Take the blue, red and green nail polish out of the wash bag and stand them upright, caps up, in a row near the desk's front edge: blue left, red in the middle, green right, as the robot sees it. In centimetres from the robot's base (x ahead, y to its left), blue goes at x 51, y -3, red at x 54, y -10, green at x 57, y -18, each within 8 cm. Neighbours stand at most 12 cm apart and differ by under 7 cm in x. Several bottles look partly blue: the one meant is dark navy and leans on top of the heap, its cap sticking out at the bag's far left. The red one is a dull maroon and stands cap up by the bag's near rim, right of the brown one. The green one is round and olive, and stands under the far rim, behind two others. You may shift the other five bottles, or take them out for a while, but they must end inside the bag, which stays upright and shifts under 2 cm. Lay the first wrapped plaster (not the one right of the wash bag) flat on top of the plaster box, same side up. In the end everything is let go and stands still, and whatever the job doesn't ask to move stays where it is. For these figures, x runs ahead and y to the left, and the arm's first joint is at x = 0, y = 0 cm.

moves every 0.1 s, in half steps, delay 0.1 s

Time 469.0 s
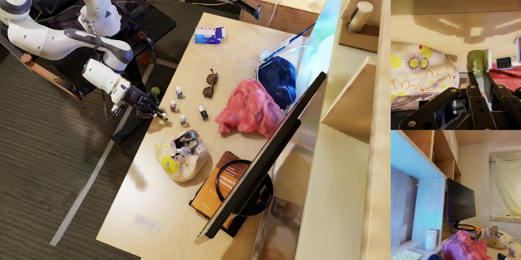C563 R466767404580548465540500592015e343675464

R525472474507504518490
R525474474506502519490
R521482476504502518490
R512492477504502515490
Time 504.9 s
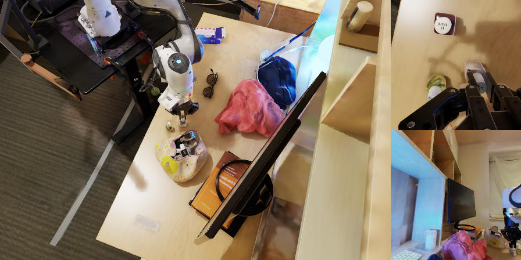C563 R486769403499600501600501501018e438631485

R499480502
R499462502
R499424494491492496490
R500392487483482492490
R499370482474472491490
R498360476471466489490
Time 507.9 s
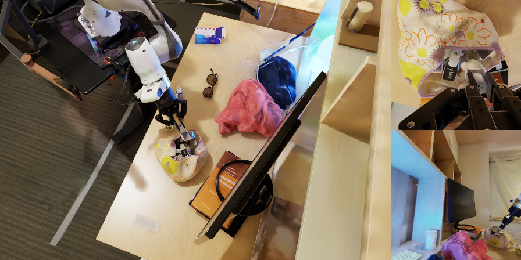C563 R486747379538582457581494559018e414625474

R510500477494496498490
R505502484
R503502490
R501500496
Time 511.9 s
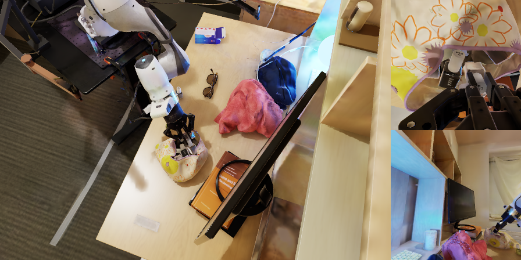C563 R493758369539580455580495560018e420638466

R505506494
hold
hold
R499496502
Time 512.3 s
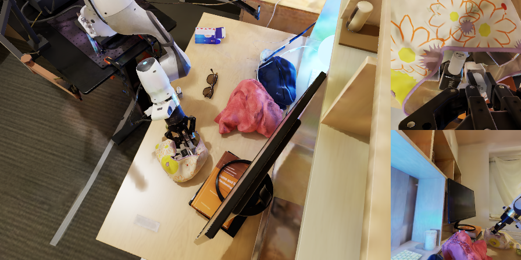C563 R494760368539580455580494560018e421640465

R498496503
R498498503
R498498503
R498498503
R498498503
R498498503
R498498503
R498498503
R498498503
R498498503
R498498503
R498498503
R498498503
R498498503
R498498503
R498500503502500501514
R498500503502500501512
R498500503502500501512
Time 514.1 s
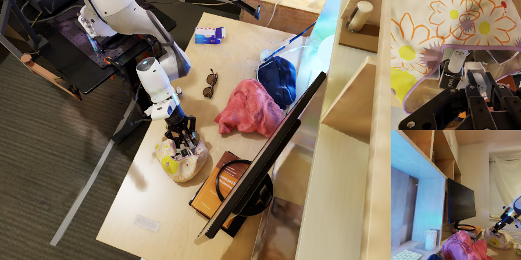C563 R494759368539580454580495560022e421640465

hold
R500504503
R500504503
R502504501
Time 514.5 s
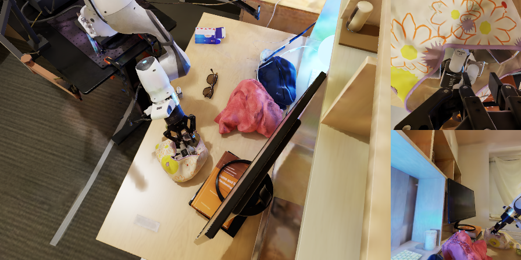C563 R493759368539580454580495559030e421639465

hold
hold
hold
hold
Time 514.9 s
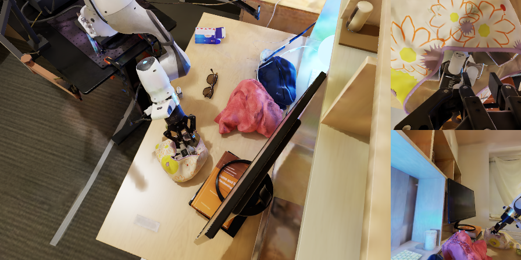C563 R493759369539580455580495560030e421639466

R495484506
R486470515
R479458524
R472450531
R468450526498494503490
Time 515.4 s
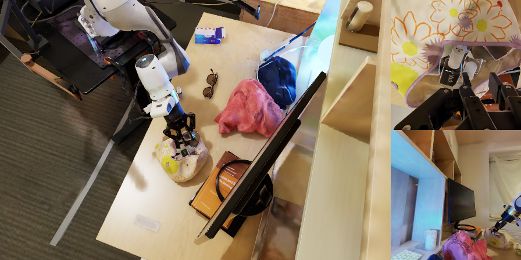C563 R493756369539580454580495560030e420636467

R467454521494488508490
R473464512491476516493
R478474506486466522500
R481480496484460525500
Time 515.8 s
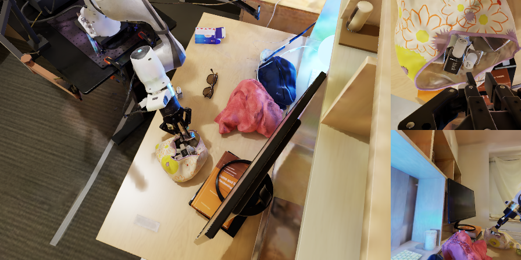C563 R489749371538580454577500564019e418631471

R483484490481458528500
R484486485480456527500
R486486482479456529500
R490486480479454529500
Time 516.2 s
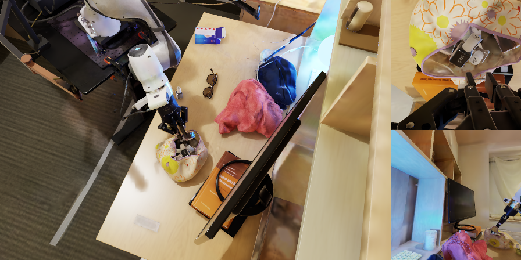C563 R487746370536581454563515576020e416628472

R491486476479454529500
R493484472479456529500
R495484469479456529500
R497484468479456529500
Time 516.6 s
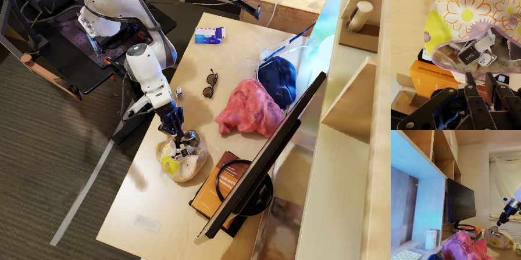C563 R485744368534582453543530585020e415628472

R498484469479454529500
R501484468480454527500
R501484468480454527500
R499486467478454526500
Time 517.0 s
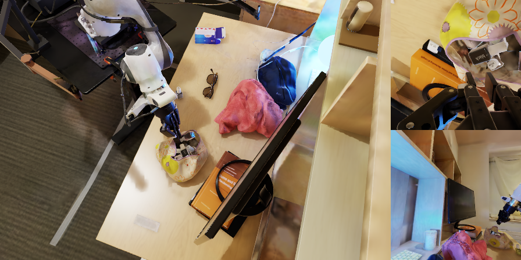C563 R483742365532582453520543588020e415627472

R498488466478454526500
R499494467478454526500
R502500467478454526500
R511516466478456526500
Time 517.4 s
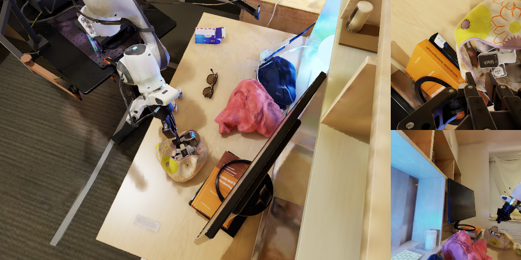C563 R482740362531582451496552585020e413628471

R515530464480460523500
R519538464484466518500
R524540468486472515500
R525536469487476510500
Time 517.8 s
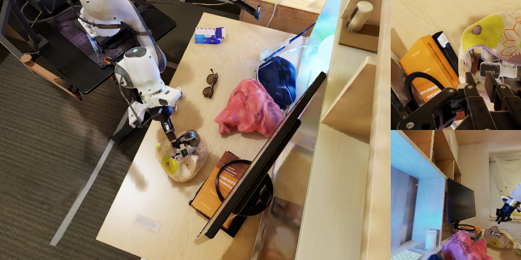C563 R481742360529582450476557579020e413629470

R527530470488478509500
R528526473487478508500
R526526472487478508500
R525526474488480506500
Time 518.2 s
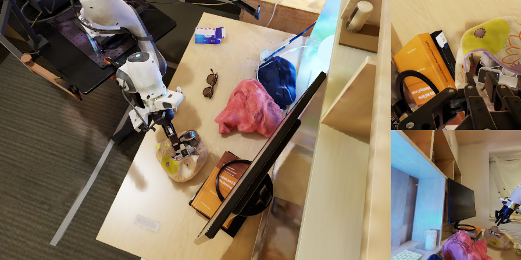C563 R482746358528582450466557575020e415632468

R525520476490484503500
R524514478492488501500
R523510480491490498500
R523508482492490497500
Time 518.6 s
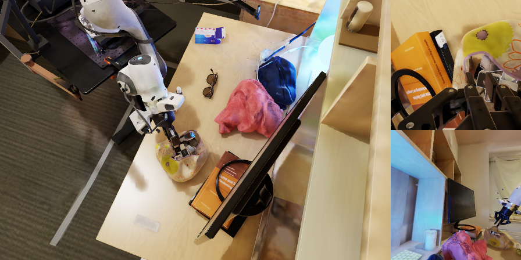C563 R482748357527582450461557572020e416634467

R522508484492490497500
R522508484492492497500
R519508484495494496500
R516508489497496498500
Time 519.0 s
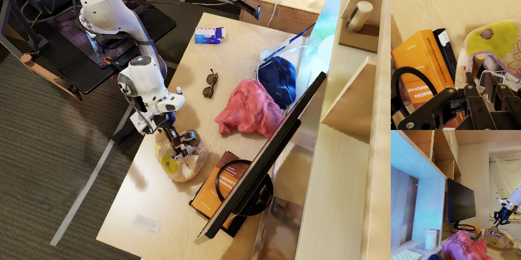C563 R483748356529581449459559570020e416635466

R509504494
R507498498
R502496501
R500494503
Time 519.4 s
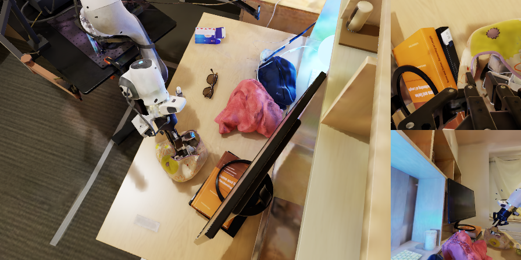C563 R485749355530580448459560568020e417638465

R499496504
R498498506
R496498505
R495498504
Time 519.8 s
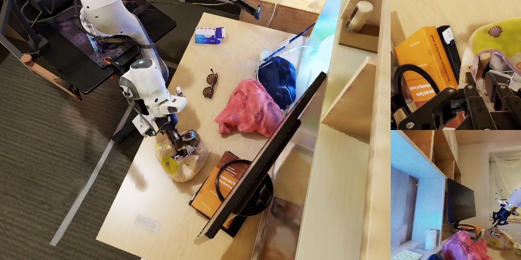C563 R485749354531580448459560568020e417638465

R495498504
R495498504
R495498504
R495498504
R495498504
R496498505
R496500505
R498500506
R498502506
R496502505
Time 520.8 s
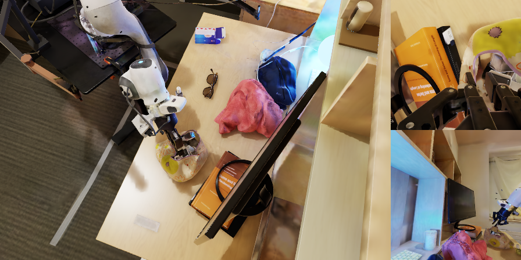C563 R485749355531580448459560568020e416637465

R498500503
hold
hold
hold
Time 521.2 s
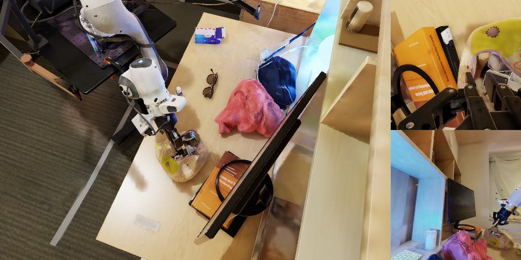C563 R485749355530580448459560569020e416637465

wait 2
R502506494
R504512491
R507518488
R509522482
R511526478
R515530474
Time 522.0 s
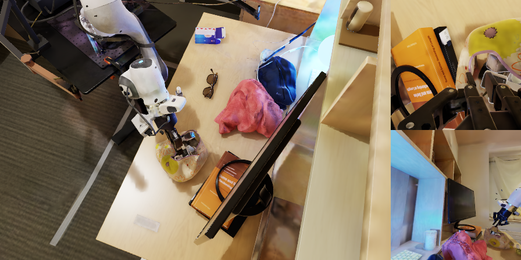C563 R484750355530581449459559569020e416637465

R515530469
R518528466
R517524468
R519524467497502498500
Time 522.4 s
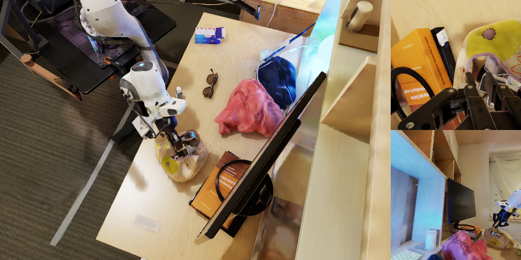C563 R484752355529581449459559570020e417639464

R519524467
R518524469
R518520473
R515520476
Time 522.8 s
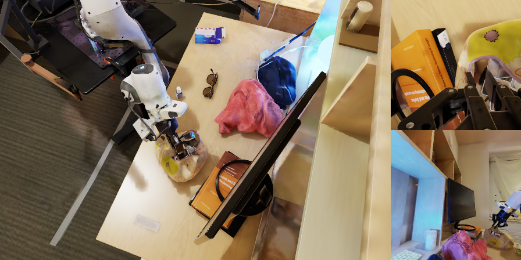C563 R485753353530581449459559570020e417641463

R516520479
R514520481
R514520481
R513520482
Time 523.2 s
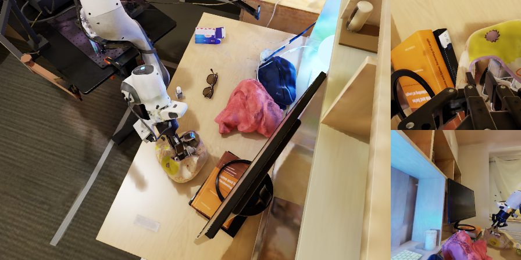C563 R485753352530580448459559569020e417642462

R511520488
R508520493
R506520495
R505520496
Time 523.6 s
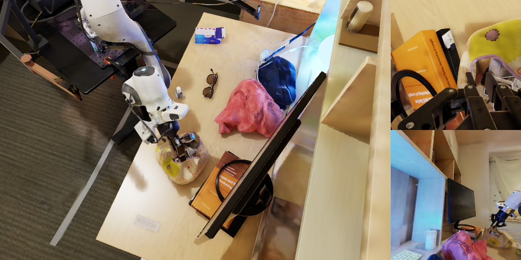C563 R486753351530580448460560569020e418643462

R505520496
R502512501
R499504504
R497496508500500500514
R493488512500500500514
R491480518500500500511
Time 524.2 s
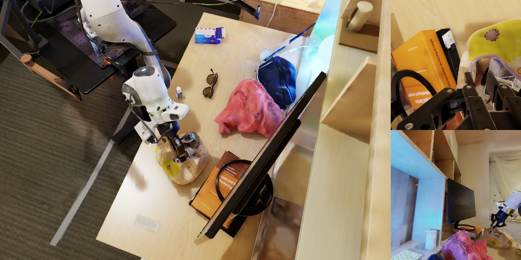C563 R486754351530580448460560569028e418643462

R489472522
R490470520
R490470517
R491474516
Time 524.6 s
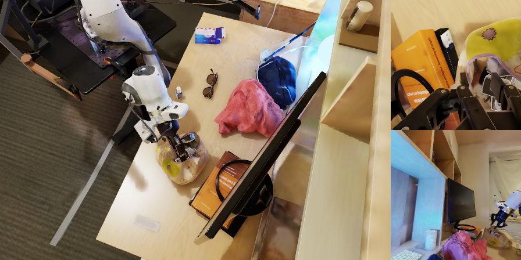C563 R486753351530580448460560569034e418642462

R492478514
R492480514
R492480511
R493480510
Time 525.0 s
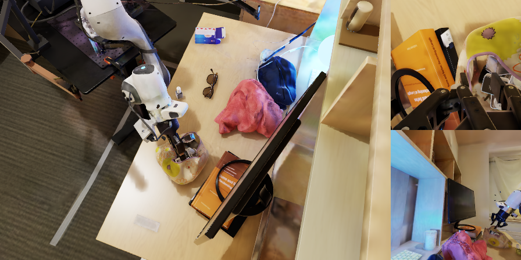C563 R486752352530580448459560569034e417641463

R494484508
R495492504
R496498502
hold
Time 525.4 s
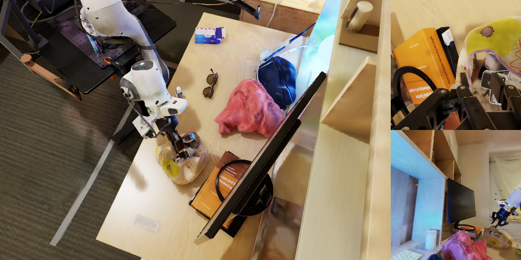C563 R485750354530580448459560569034e417638464

R501504496
R504504495
R504502495
R504502495
R504502495
R504502495
R504502495
R504502495
R504502495
R504502495
R504502495
R504502495
R504502495
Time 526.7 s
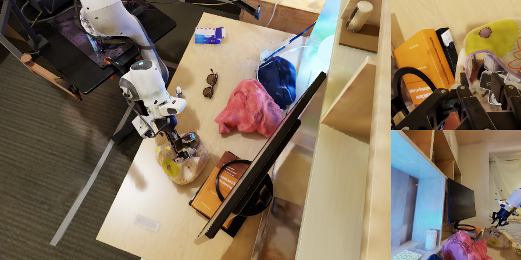C563 R485750354530580448460560569034e417638464

R502502497
hold
hold
hold
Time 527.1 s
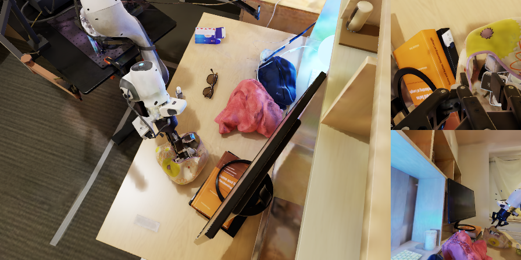C563 R485750353530580448460560569034e417639464

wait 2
R502498497502496501500
R506498492502490501500
R506500489502488501500
R504506485500486503500
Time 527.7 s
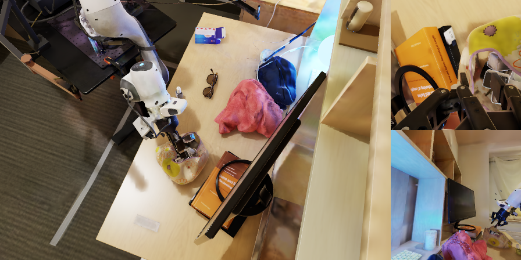C563 R486750353532579448459561568034e416640463

R500512483500488503500
R501512488502490504500
R504516491502492504500
R506516492502494504500
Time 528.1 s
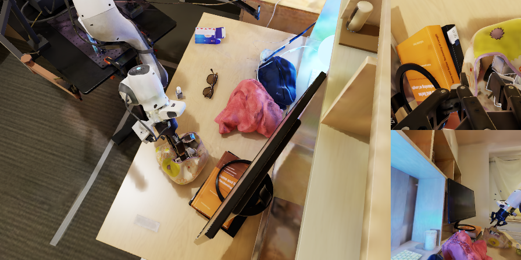C563 R487750351534579449457561566034e413642461

R506518492502494504500
R506518492502496504500
R504520491502496507500
R504520491502496507500
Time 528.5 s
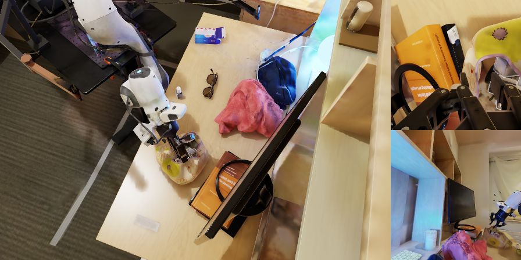C563 R487752350535579449457562566034e413644459

R507518490501494506500
R510518490501494506500
R509516494501494506500
R505512496501496506500
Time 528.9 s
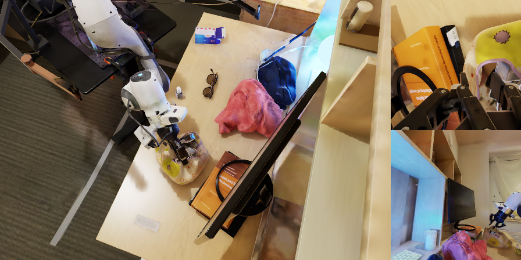C563 R488754348535579449457561566034e413647458

R503508500501496506500
R504504501501496506500
R503502502501496506500
R503502502501496506500
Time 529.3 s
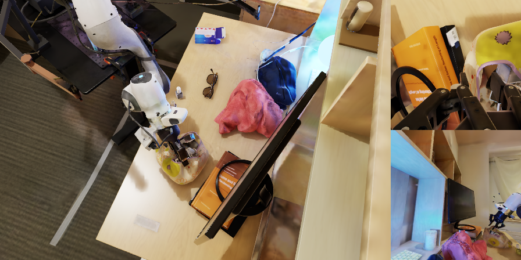C563 R488755348535579449457561566034e414648458

R502502501502496504500
hold
hold
hold
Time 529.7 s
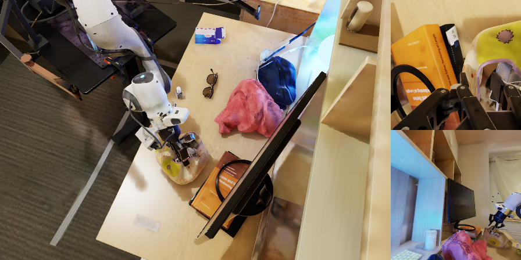C563 R489755348534580450454560565034e414648458

hold
hold
hold
hold
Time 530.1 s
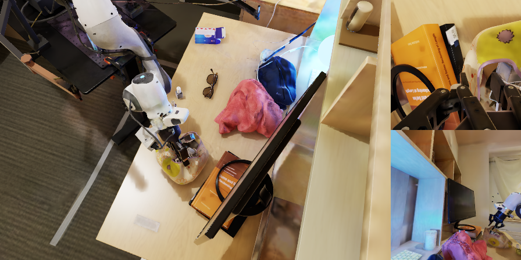C563 R489755348534580450454560566034e414648458

hold
hold
hold
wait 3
R499500502500500500465
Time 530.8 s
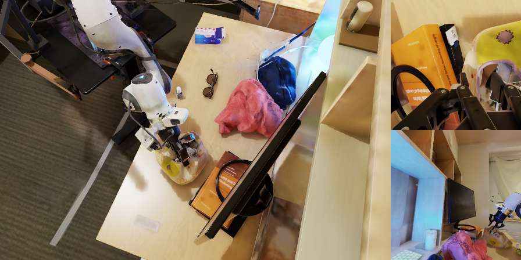C563 R489755348534580451455560566034e413648458

R499500502500500500465
R499500502500500500469
R499500502500500500480
R499502502502500501490
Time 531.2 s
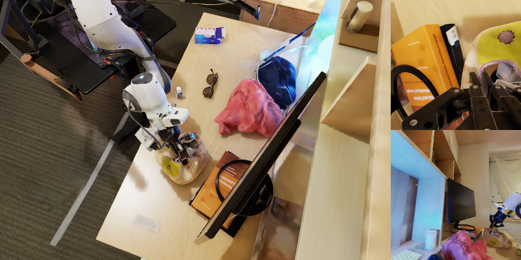C563 R489755347534580450455560566010e413648458

R498502503500500503490
R498502503500500503490
R498502503
R498502503
R498502503
R498502503
R497502508500504503490
R494502511500508503490
R494502515502514501490
R490504520500516500490
R489504524501518498490
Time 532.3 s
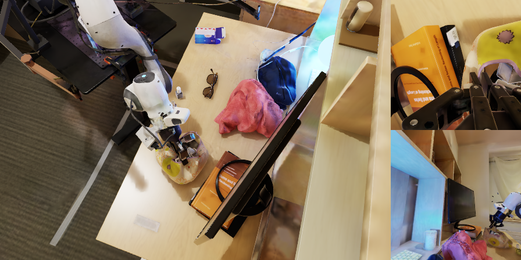C563 R489755347532580449456560567009e416647459

R487504528501518498490
R486504529501518498491
R485504531502518497491
R486504532502518497491
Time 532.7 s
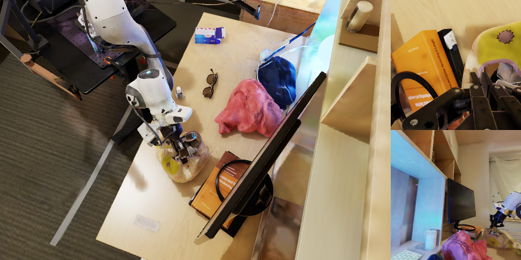C563 R488755349528580447460560569009e421645462

R485504534502518497491
R489504529502514497491
R489504524501510498491
R492504521502506497491
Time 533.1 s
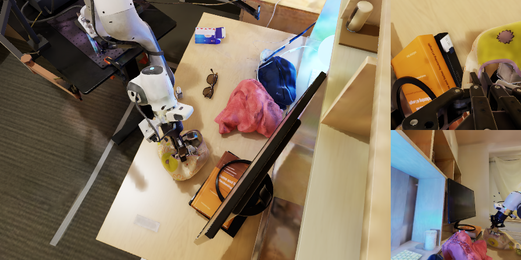C563 R487755351524580445465560572009e425644465

R491504518
R491504518
R492504517
R494504515
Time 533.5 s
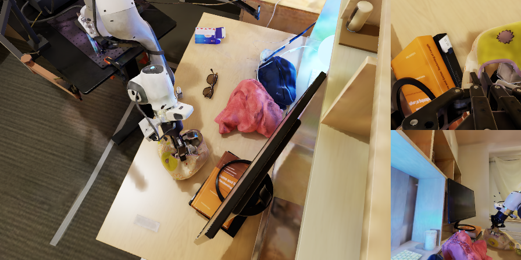C563 R487755351524580445466560572009e426643466

R495504514
R496502512
R498502509
R498502506
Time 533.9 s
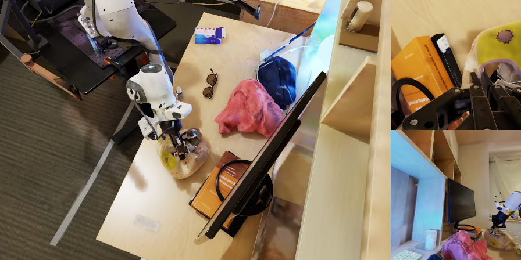C563 R486755353524580445467560573009e426642466

hold
hold
hold
hold
